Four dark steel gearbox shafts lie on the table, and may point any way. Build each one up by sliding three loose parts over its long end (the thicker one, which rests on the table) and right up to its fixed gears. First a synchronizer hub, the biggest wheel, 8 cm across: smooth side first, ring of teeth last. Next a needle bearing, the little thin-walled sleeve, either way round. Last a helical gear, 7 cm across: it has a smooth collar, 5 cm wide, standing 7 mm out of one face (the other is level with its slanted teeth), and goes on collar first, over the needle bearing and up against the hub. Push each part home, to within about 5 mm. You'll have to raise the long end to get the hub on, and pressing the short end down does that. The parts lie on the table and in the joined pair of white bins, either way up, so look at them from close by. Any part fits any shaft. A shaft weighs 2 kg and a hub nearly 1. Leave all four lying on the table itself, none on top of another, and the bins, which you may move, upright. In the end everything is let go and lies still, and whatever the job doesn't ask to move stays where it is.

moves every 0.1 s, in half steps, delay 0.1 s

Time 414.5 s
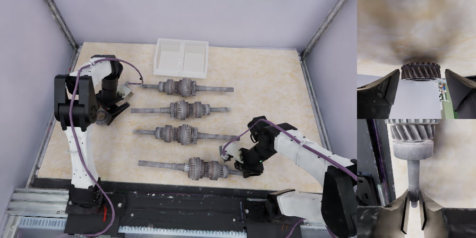C562 R563703301459589478503526597017 L422704360477593471579500438086

R498496497495506496490 L499502503502500499464
R498496497495506496490 L499500503502500499473
R498496497495506496490 L499500503502500499484
R498496497495506496490 L499500503502500499484
R498498497495506496490 L499500503502500499484
R498496497495506496490 L504482502
R498496497495506496490 L507464503502502496490
R498496497495506496490 L517454493505506482490
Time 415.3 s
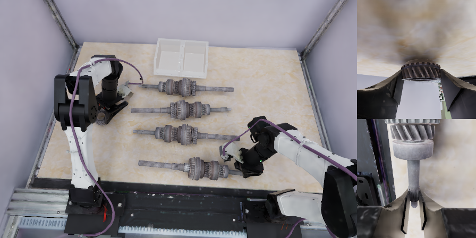C562 R563703301459589478503526597017 L422704360477593471579500438067

R498496497495506496490 L525444480507510471490
R498496497495506496490 L536440461508516458490
R498496497495506496490 L543436446512520451490
R498496497495506496490 L546440440512522446490
R498496497495506496490 L546452440512522446490
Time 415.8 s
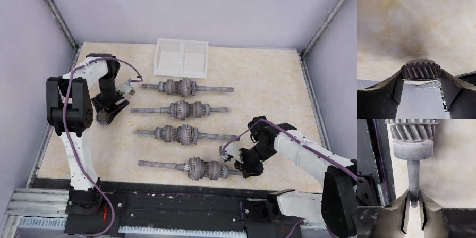C562 R563703301459589478503526597017 L427698356492597476574489434067

R498496497495506496490 L548464439511522444490
R498496497495506496490 L552472434512522443490
R498496497495506496490 L555472431513522441490
R498496497495506496490 L558468432515522439490
R498496497495506496490 L559468434516522438490
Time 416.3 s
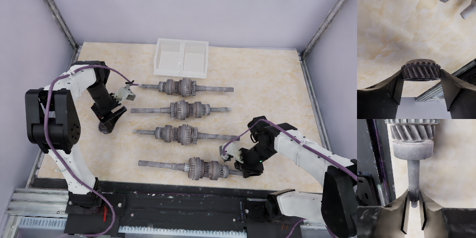C562 R563703301459589478503526597017 L434693344520596480560472425067

R498496497495506496490 L561470432517522436490
R498496497495506496490 L564472430516522434490
R498496497495506496490 L565472429516522434490
R498496497495506496490 L569470431517522433490
R498496497495506496490 L570470428516520431490
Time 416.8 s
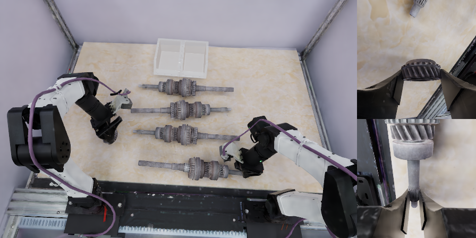C562 R563703301459589478503526597017 L440690332546587483541462417067

R498496497495506496490 L572468427516520431490
R498496497495506496490 L572466425515518429490
R498496497495506496490 L575466422514518428490
R498496497495506496490 L577464424514518428490
R498496497495506496490 L577468436515510429490
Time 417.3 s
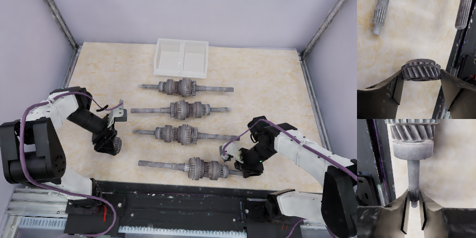C562 R563703301459589478503526597017 L447689322566573483521461410067

R498496497495506496490 L576472448514504432490
R498496497495506496490 L572474456510500443490
R498496497495506496490 L565474463503498454490
R498496497495506496490 L558474468499498462490
R498496497495506496490 L550476471496496469490
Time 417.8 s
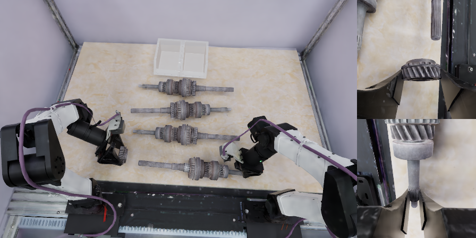C562 R563703301459589478503526597017 L454690313580557481505462407067

R498496497495506496490 L547478470495496472490
R498496497495506496490 L544480472494496473490
R498496497495506496490 L543480474495496475490
R498496497495506496490 L543480474495496475490
R498496497495506496490 L541480475493494476490
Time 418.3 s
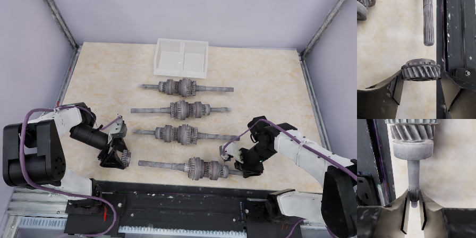C562 R563703301459589478503526597017 L457691310582553478500462408067

R498496497495506496490 L537478480494494477490
R498496497495506496490 L533476485495492479490
R498496497495506496490 L531474489495492479490
R498496497495506496490 L530474487494492480490
R498496497495506496490 L530474487494492480490
